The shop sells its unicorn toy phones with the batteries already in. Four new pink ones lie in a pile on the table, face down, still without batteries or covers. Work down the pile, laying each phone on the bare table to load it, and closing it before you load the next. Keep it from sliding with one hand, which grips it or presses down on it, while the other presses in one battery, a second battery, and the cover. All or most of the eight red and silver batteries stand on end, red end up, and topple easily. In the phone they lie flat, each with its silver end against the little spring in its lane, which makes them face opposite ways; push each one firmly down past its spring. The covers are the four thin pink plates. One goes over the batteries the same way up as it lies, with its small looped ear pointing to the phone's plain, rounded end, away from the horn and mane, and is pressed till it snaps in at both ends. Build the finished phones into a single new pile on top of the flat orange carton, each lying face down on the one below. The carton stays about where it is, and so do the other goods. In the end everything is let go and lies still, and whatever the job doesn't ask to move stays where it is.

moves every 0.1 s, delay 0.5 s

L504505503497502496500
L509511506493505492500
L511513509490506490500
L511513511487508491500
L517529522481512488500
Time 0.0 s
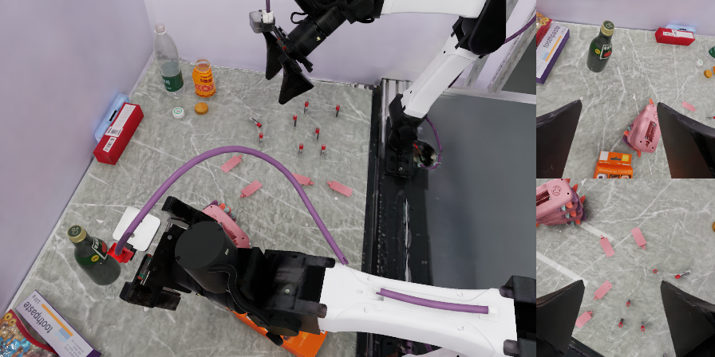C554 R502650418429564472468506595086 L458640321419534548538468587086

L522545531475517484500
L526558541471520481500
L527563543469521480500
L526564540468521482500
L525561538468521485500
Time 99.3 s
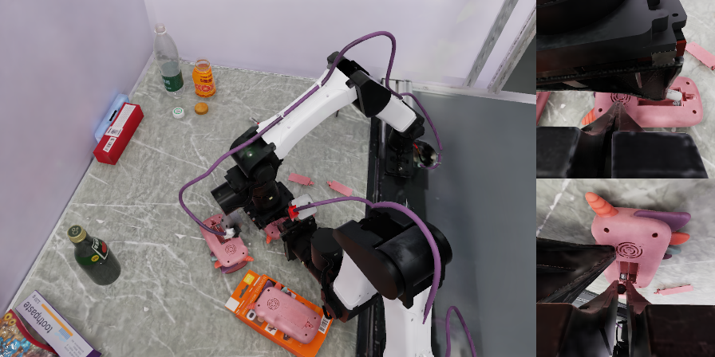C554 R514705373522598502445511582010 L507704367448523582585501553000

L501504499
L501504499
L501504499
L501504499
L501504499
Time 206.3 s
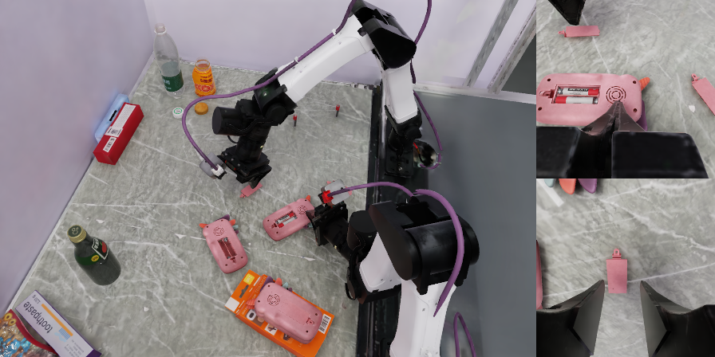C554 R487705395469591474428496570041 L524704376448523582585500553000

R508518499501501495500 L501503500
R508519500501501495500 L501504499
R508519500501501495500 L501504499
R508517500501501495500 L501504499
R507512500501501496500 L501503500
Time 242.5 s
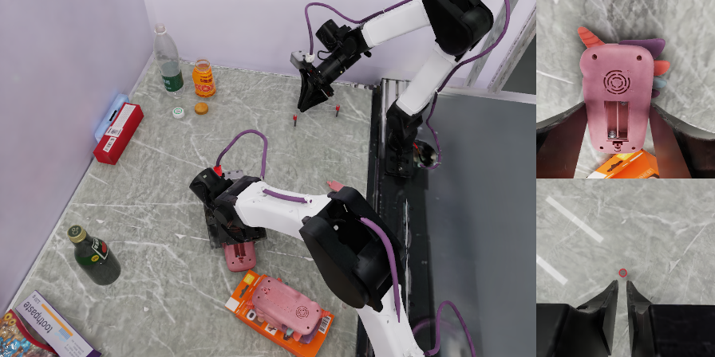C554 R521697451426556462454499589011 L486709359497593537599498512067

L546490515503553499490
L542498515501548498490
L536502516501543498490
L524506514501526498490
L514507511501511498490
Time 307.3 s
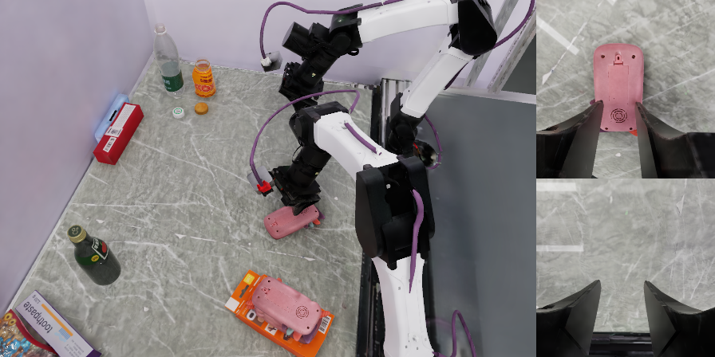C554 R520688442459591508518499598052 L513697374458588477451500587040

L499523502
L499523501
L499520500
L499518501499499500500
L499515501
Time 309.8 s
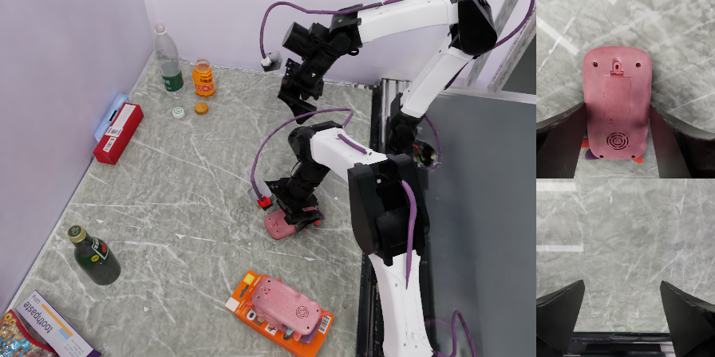C554 R520688442459591508518499598085 L513710373458588476451501587067

L495466495500520500490
L492453477500535501490
L489440462502546502490
L490435446503552502490
L491436444503555502490
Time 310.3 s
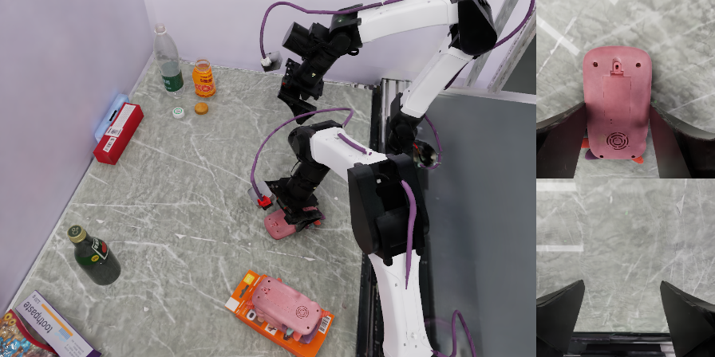C554 R520688442459591508518499598085 L513709373458587475452502587067

L495446444503554500490
L499456443501554499490
L497463445502552500490
L495465447505550503490
L492478460506539505490
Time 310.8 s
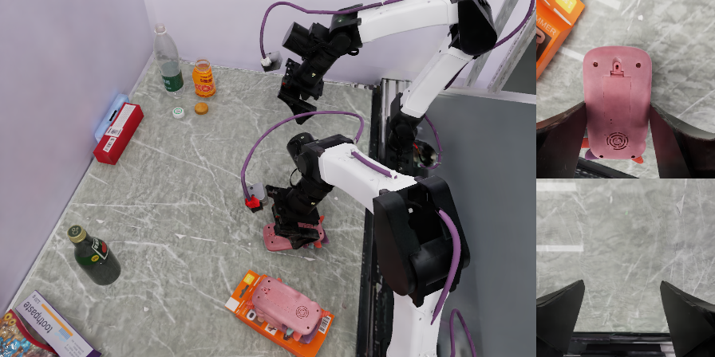C554 R520688442459591508518499598085 L512696355455588488488507599067

L491490473507530506490
L493505488506522505490
L493513495505516504490
L494509501505511504490
L493502505506507505490
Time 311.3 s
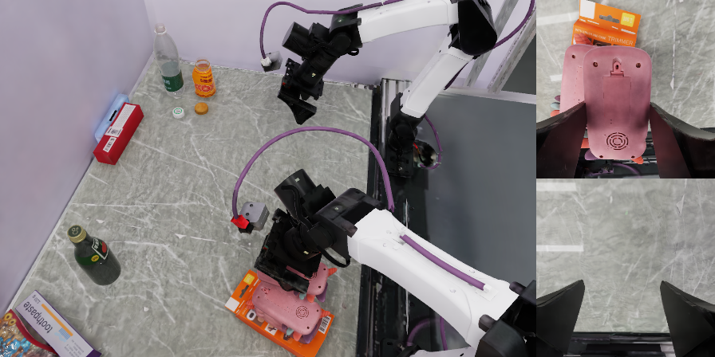C554 R520688442459591508518499598085 L510679326458590512536504593067

L492495509507505507490
L492493511507505507490
L492493511506505506490
L492492512506504506490
L492492511506504506490
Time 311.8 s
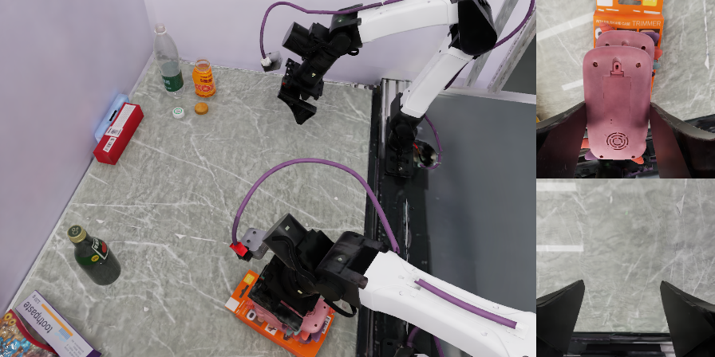C554 R520688442459591508518499598085 L510684315463591518550503587067

L492492511506504506490
L493493510506504505490
L495495508504503504490
L497498505502501502490
L498500502
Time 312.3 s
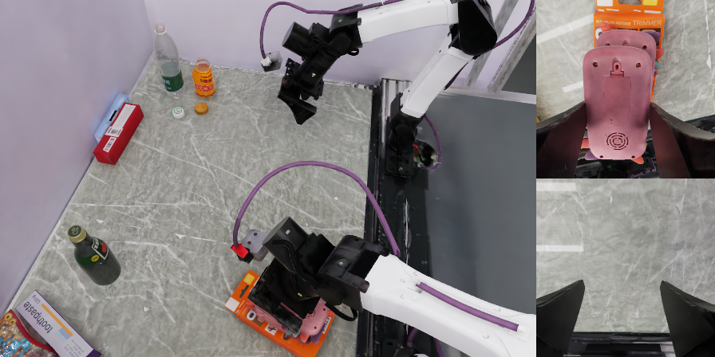C554 R520688442459591508518499598085 L510684314462591519551503586067

hold
hold
hold
hold
L500502500500500500490
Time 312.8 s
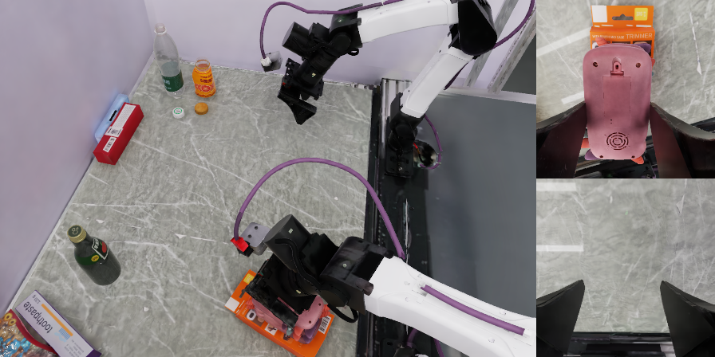C554 R520688442459591508518499598085 L508682317459587525554501584067

L499503501
L499505502
L499507503
L500508502
L500508501
L500506500
L500504501
hold
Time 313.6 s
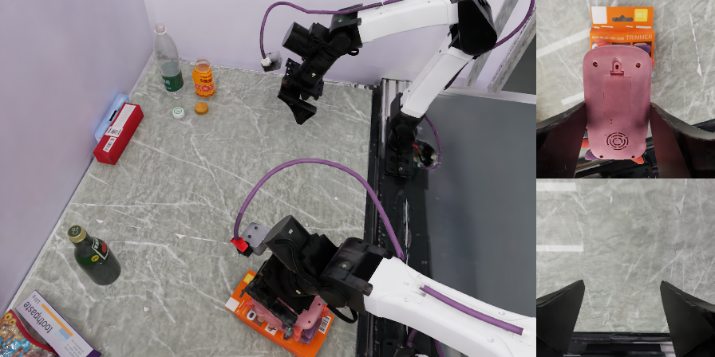C554 R520688442459591508518499598085 L507683317458587525554501584067

hold
hold
hold
L499499501500500500519
L499499501500500500519
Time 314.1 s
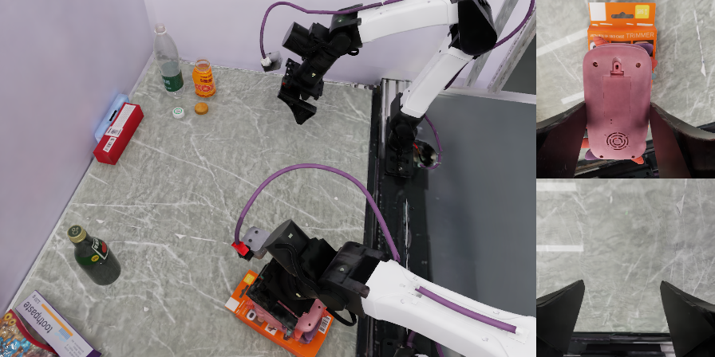C554 R520688442459591508518499598085 L508686317459588525554501584067

L499499500500500500519
hold
hold
hold
hold
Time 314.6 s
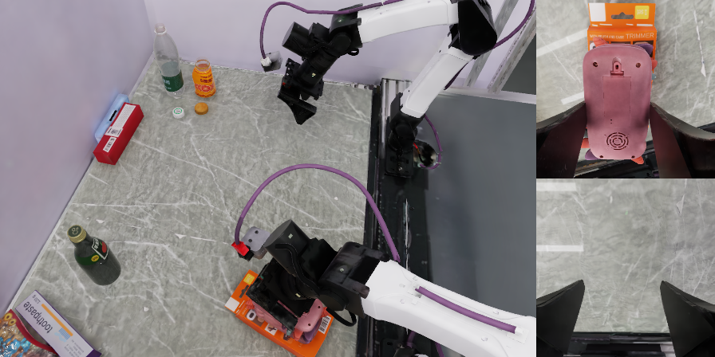C554 R520688442459591508518499598085 L508686317459587525554501584075

L504498497498500498500
L506495495497500496500
L509484493496500495500
L510472493496500495500
L510462493497500496500
L511458492498500497500
L511462492498500498500
L510466493499500499500
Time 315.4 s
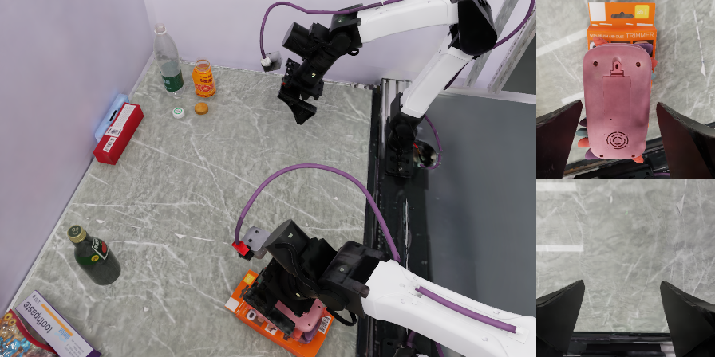C554 R520688442459591508518499598085 L508685317459588525554501584085

L507475495500500499500
L505481497500500500500
L504489498
L504493498
L504495498
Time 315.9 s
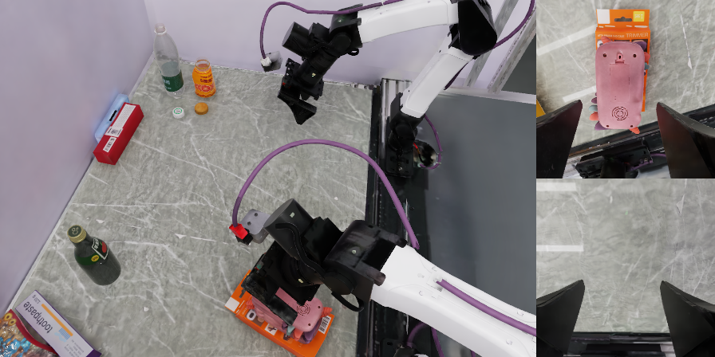C554 R520688442459591508518499598085 L508671317459588525554501584085

L504496498
L503496498
L503496498
L502496499
L502497499
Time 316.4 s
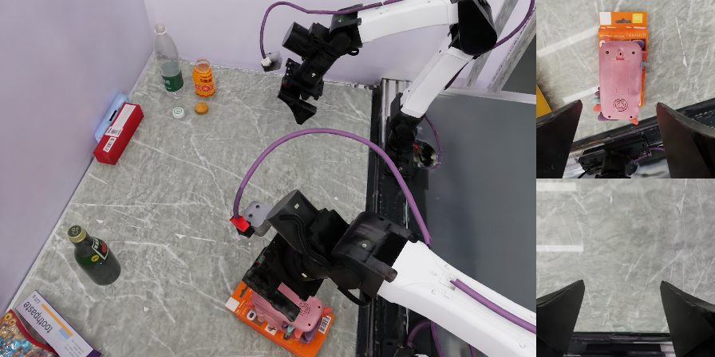C554 R520688442459591508518499598085 L508666317458587525554501584085

L501498499
hold
hold
hold
hold
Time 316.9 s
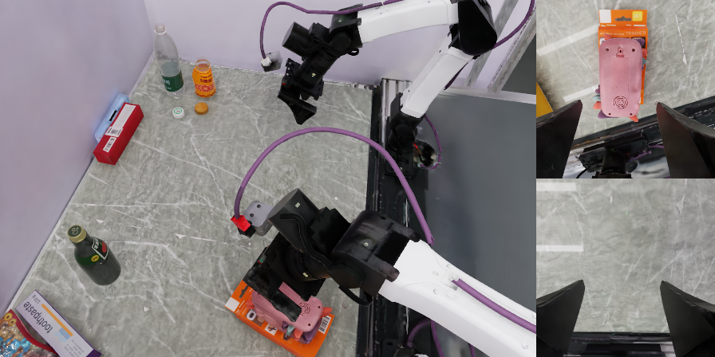C554 R520688442459591508518499598085 L509665316459588525554501584085

hold
hold
hold
hold
hold
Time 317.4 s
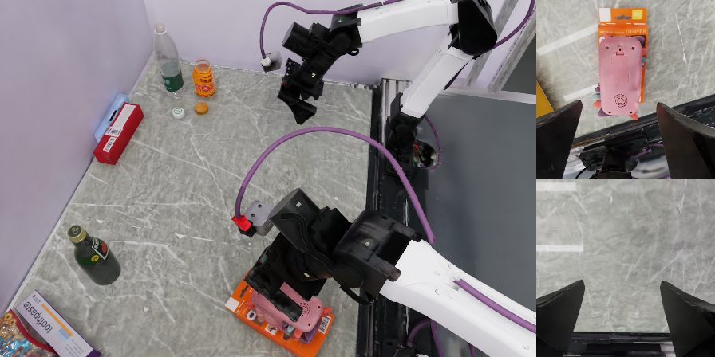C554 R520688442459591508518499598085 L509665316459588525554501584085

hold
hold
hold
hold
hold
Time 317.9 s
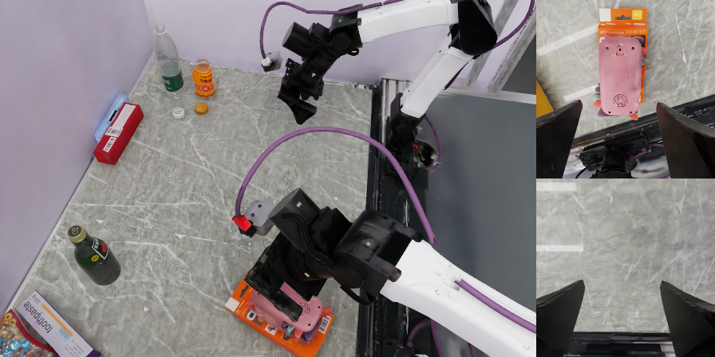C554 R520688442459591508518499598085 L509665316459588525554501584085

hold
hold
hold
hold
hold
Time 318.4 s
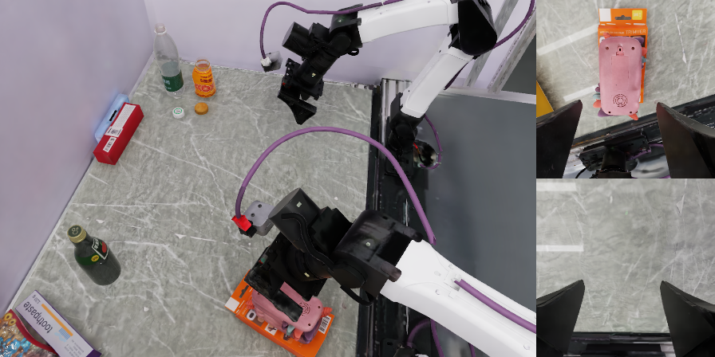C554 R520688442459591508518499598085 L509665316459588525554501584085

done
